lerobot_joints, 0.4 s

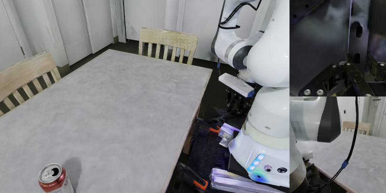R joints -45 19 -18 -162 79 167 -14, 69 -260 -1, 9 11 -99, 79 -61 0, 31. Camera 144 493 558, 34 -73 -59, -90 -43 0
{"j1.pos": -44.6, "j2.pos": 18.9, "j3.pos": -17.6, "j4.pos": -162.0, "j5.pos": 78.6, "j6.pos": 167.4, "j7.pos": -13.9, "grip.pos": 36}

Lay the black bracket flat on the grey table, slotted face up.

{"j1.pos": -36.4, "j2.pos": 6.4, "j3.pos": -27.9, "j4.pos": -169.2, "j5.pos": 50.3, "j6.pos": 167.5, "j7.pos": 12.6, "grip.pos": 0}
